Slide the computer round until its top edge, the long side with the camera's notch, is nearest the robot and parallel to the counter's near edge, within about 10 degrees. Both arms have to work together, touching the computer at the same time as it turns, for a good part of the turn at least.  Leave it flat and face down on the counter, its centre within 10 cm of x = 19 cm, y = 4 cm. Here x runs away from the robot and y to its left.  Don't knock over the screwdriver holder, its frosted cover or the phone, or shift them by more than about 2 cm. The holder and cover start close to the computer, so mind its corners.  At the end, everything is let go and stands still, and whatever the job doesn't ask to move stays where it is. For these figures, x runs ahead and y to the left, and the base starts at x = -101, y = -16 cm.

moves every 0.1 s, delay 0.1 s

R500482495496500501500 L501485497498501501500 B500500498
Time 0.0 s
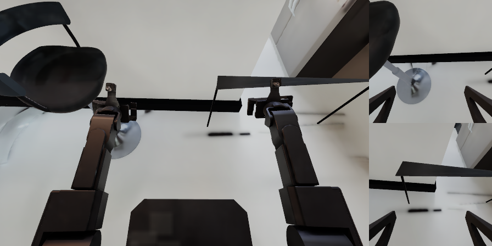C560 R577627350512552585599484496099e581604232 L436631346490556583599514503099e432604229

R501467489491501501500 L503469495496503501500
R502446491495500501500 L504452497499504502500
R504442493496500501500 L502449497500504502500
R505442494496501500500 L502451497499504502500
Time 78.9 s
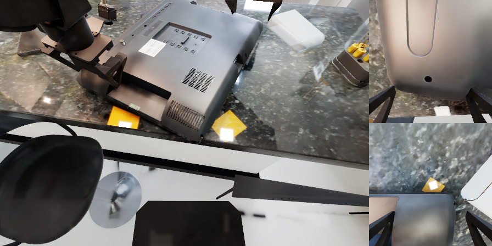C560 R550570385521596516589488457100e569502314 L449571322492599509592511461100e393492285

R504507495 L490501505
R507507495498501500500 L490501507500497501500
R509507495498502499500 L490500509501496501500
R513507496498503499500 L490499509502496501500
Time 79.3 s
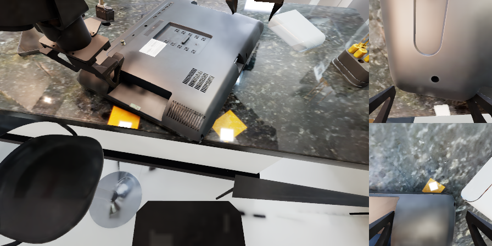C560 R550570385521596517590488458100e571501314 L448571322492599507592510461100e392493284

R516504497498503499500 L489496513504495501500
R521502499499504499500 L487493516505494501500
R523501500500505498500 L486492518505494501500
R524500500500505498500 L485491520506493501500
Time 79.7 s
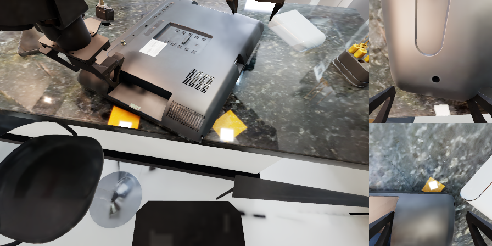C560 R551570385520597516590488458100e571501314 L448571322492599507592510461100e392493284

R524500500500505498500 L484490520506493500500
R524502499500505498500 L483490521506493500500
R524502499500506498500 L482490522506493501500
R524503498500506498500 L482490522506493501500
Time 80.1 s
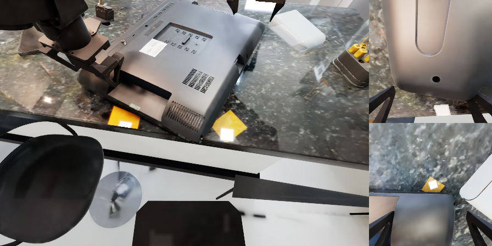C560 R551570384520597516590488457101e571501314 L448571323492599507592510461101e392493284

R524502498500506498500 L481490524507494501500
R524502498499505498500 L480490525507494501500
R524502498499506498500 L478490526507493500500
R524503497499506498500 L477490527508493500500e490502489
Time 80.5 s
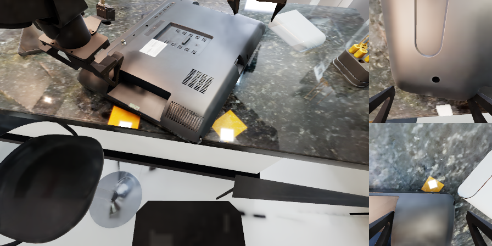C560 R551570383520597515589488457101e572501314 L447571323492599507590510458101e392492284

R523503497499506498500 L476490527508492501500
R523503497499505498500 L476492525506492501500
R522503497499505498500 L477492524506493500500
R522504496499505498500 L476492524506492500500
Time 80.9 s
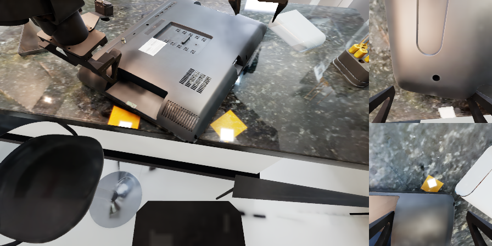C560 R552570382520597513589488455101e572501313 L446570326493599509589510456101e391493283

R522504496499505498500 L475492525506492501500
R522503497499505498500 L474492526507492501500
R521503497499505498500 L474491527507492501500
R519503496499505498500 L472491526506491501500 B500500494
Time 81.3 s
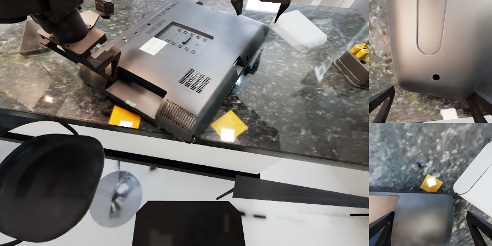C560 R553570381521597512588487454101e573500313 L446570327495599511588510453102e390493282

R516503496499504498500 L470492525506490501500 B500500492
R515504496498504499500 L469492525506490501500 B500500491
R514504496498503499500 L469492525506491501500 B500500491
R514504496498504499500 L469492526506491502500 B500500492
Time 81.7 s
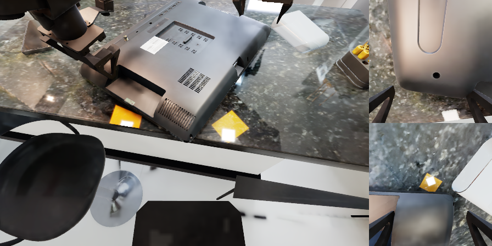C560 R555570380521597510587486452101e574500313 L446570329496599512586510451102e390493282

R516504495499504498500 L468492527507490502500 B500500494
R517504496499504498500 L469492527507490502500e491504490
R517504495498504498500 L469492528507491501500
R518504495498504498500 L469494527506490500500
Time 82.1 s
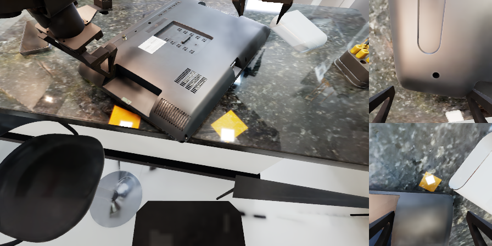C560 R554570379521597509587486452101e574499313 L445569330495599514585511449101e389493281

R500500500500500500500 L500500500500500500500 B500500500
R500500500 L500500500500500500500
R500500504 L500500502
R500501504 L497500504
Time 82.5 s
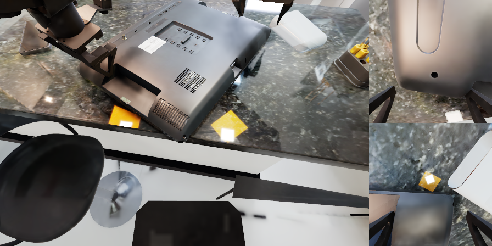C560 R554569379521598508587486452101e574499313 L445569330496599513585511449099e389493281

R500501504e495502501 L497499504
R500500504 L497499504
R500500503 L498499503
R500500503 L498500503
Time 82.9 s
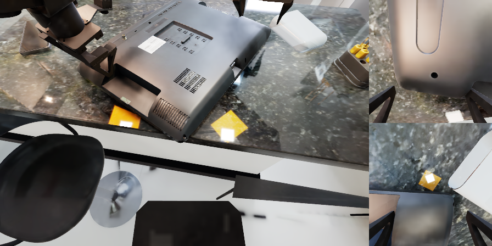C560 R554569379520598507587486452100e574499313 L445569330496599514585511449099e389493281

R500500503 L498500502
R500500503 L498500502
R499500502 L499500502
L499500502
hold
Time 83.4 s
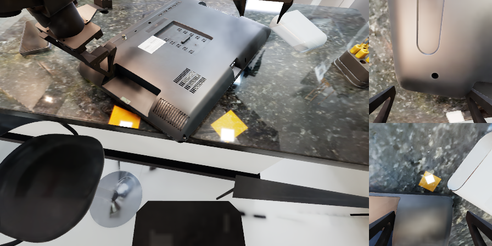C560 R555569380520598508586486451100e573499313 L445569331496599514585511448099e389493281

R498501500
R494501503 L502500499
R490501506 L505500497
R489507502499499500500 L504505496499498500500
R486514496498496500500 L503511496498498500500
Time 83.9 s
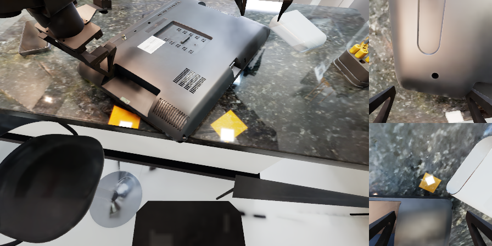C560 R555569381521597508585486449099e571499313 L445569331495599514586511450099e389493281

R490514493498496500500 L501511498
R493508492498497501500 L497509499
R495503492499497501500 L495507500
R497501492499497501500 L494506501
